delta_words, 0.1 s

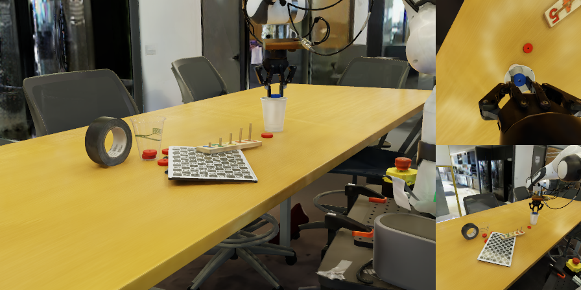R 184 224 1670, 1 100 -2, -99 1 -15, 37. Camera 349, 0 23 97, 100 2 0

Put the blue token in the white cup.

R left 3 down 28 away 5 tipaway 1 close 37
